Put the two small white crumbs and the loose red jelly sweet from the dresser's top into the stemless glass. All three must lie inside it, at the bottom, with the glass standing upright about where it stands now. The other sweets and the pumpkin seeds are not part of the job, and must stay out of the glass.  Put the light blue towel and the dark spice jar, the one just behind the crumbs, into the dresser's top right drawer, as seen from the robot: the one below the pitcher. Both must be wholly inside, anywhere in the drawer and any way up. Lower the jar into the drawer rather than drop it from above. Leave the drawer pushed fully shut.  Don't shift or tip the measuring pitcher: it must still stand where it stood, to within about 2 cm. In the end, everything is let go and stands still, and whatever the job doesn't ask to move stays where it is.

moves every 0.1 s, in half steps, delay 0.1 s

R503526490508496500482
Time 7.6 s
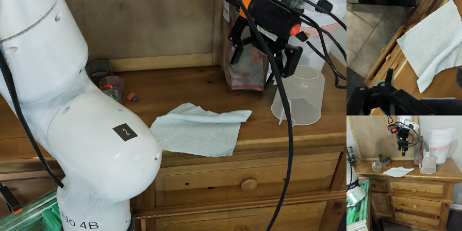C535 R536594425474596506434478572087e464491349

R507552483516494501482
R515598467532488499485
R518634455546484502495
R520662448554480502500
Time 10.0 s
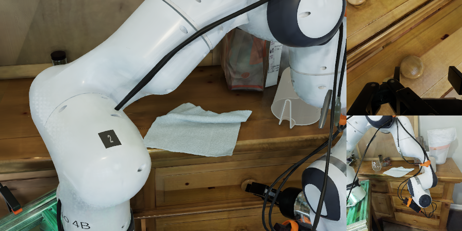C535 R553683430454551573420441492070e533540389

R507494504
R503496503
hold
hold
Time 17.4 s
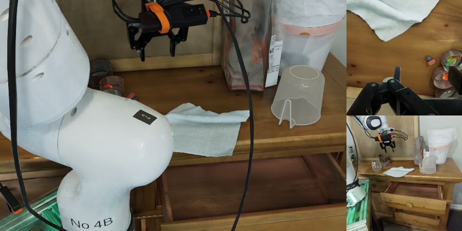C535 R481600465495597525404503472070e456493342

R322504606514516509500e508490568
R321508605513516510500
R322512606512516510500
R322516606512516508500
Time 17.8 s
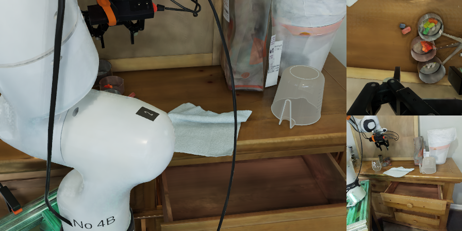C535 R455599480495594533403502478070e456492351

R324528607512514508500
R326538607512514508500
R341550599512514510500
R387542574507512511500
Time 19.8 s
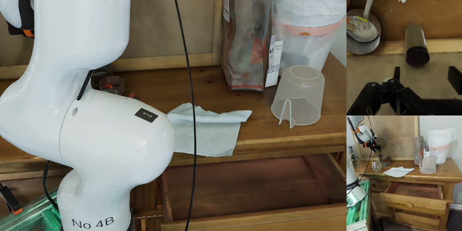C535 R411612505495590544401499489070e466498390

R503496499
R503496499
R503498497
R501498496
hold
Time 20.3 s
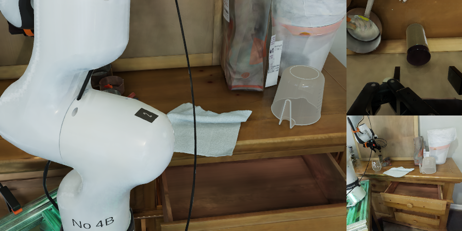C535 R411611505495589545401500490070e466498389

hold
R501502496
R499504496
R499504496
R499502496
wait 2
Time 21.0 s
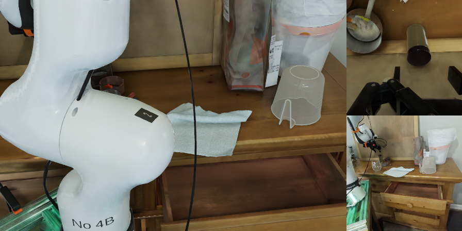C535 R412611504495589544401500489070e466498389

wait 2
R500522506
R500546513501498503500
R499570525
R491590535
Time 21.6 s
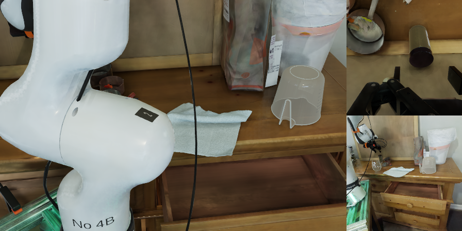C535 R413614504497589545401502489070e466499391

R484592543500498506500
R478586550500498508500
R478562545500498508500
R478540537500498508500
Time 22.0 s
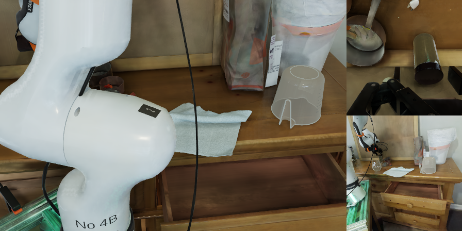C535 R414625507497589545401502489070e467503398

R481522528500498506500
R483512522
R486510519
R486512517
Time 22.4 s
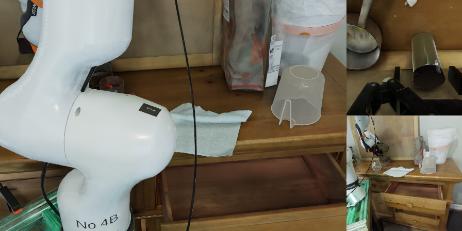C535 R413626509496589545401501489070e468505402

R490514513
R493512510
R496510507499500502460
R497504503499500502460
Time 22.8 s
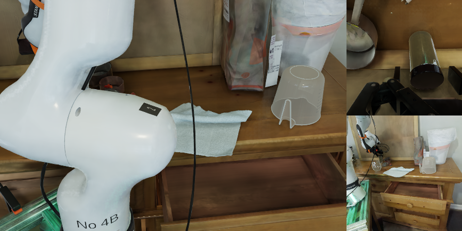C535 R411628511495589545401500488067e468507404

R499498502500500500460
R500496500500500500460
R501494498500500500460
R501496496500500500460
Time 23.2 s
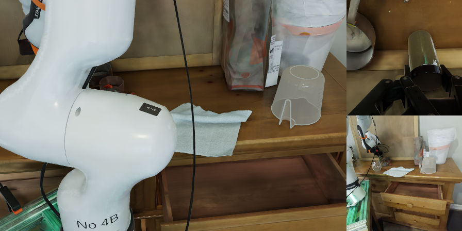C535 R411628511494589545401499488044e468507404

R501496496500500500460
R501496496500500500460
R501496496
R501496496
R501496496
R501496496
R501496496
R501496496
R501496496
R503496497
R503496497
R501498496
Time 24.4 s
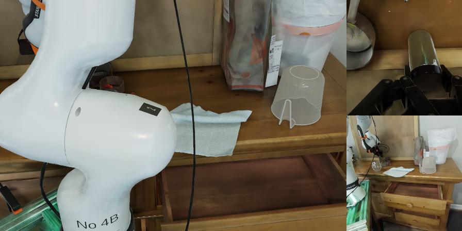C535 R411628511494589545401499488044e468507404

R501500496
hold
hold
hold
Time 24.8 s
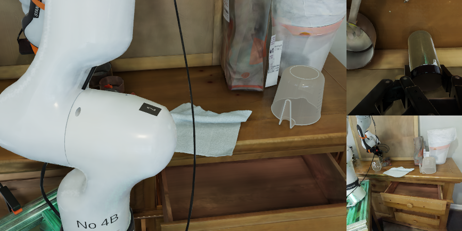C535 R411627511494589545401499489044e468507404

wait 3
R502472492
R503446484498500499490
R508396467494500498490
R517358453493500496490
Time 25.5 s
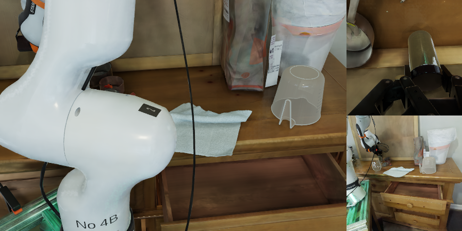C535 R410622510491590543401496489044e468504399

R545346430490500491490
R550384434493500487490
R571398421494500486490
R563432434496500486490
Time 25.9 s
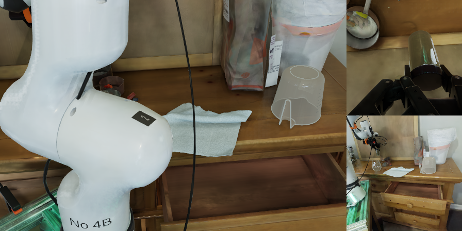C535 R413602502491591540401495489044e464496381

R595444418493500489490
R622448404491500489490
R652456388490498491490
R667458380492498491490
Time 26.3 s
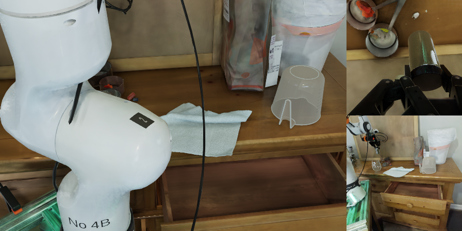C535 R428597491493594534401497489044e456493362

R665464373492498493490
R660468370491498495490
R653474365490498497490
R649478366490496497490
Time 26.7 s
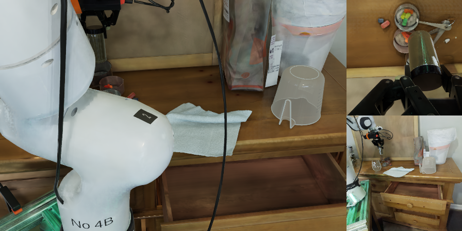C535 R454593474496595530400499490044e451494342

R641486362490496499490
R636490360490496499490
R633496355481496500490
R636500352472494502490
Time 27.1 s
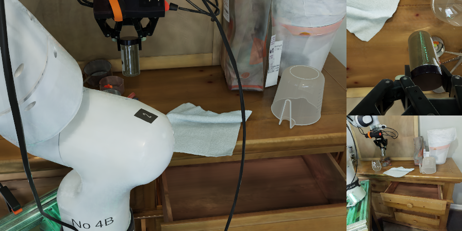C535 R476593454495597524401497490044e449498328

R637506348466494502490
R635510347463494503490
R632522346459494504490
R630532346456494505490
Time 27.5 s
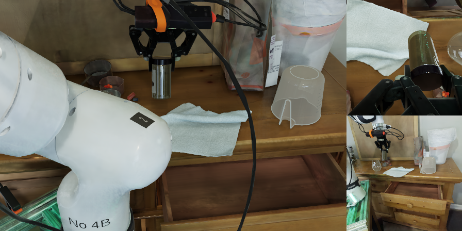C535 R492595434492599510401493489044e446501322

R622562356458496506490
R618588369458496508490
R599630403483500514490
R583660434507502517490
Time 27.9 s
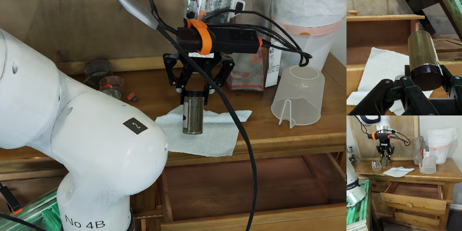C535 R510606411488599493401487490044e448498328

R564684470524504518490
R545696491530504518490
R528702511533506516490
R523706520531506516490
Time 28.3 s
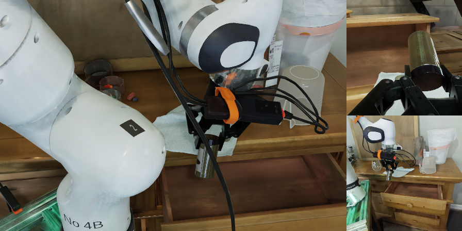C535 R515632409478597513403479490044e462494341

R526702517521504513490
R536700513515502507490e658558821
R545702516508500500490e634592829
R550710522506498495490e626624822
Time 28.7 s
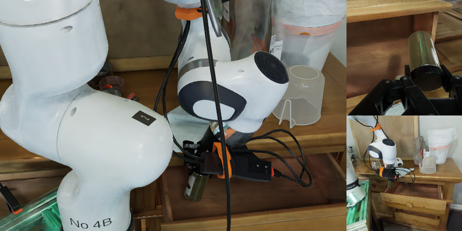C535 R512652412470592527404472491044e481494364

R549718526504496495490e623652804
R537726530501494496490e619674776
R527702527498492499490e603668723
R522670517496492501490
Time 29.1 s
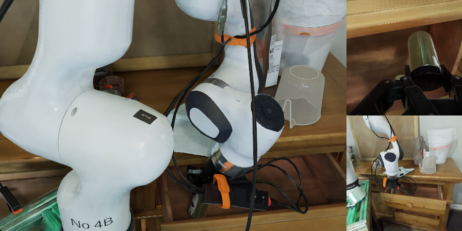C535 R515674415474591532404475492044e492505392

R522614511497494501490
R524566512
R523532513
R521514515
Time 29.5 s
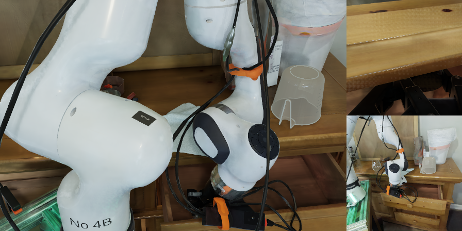C535 R516687414472592528404474491044e499518407

R515508513
R510510509
R503510503
R499510497
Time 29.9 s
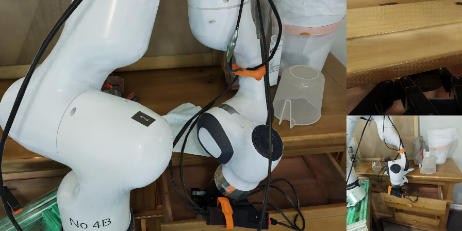C535 R518687417473591531404475490044e500519407

R497508497
R497504497
hold
hold
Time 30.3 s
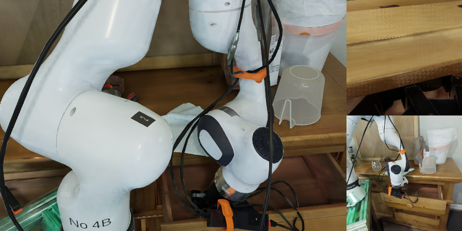C535 R518689416472591530404474489044e500520408

hold
hold
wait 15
R499500497
R499498497498500499516
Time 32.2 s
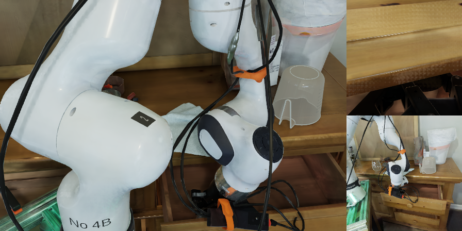C535 R518688416472591530404474489044e500520408

R499498497498500499516
R501498498498500499516
R501500498498500499511
R507474492
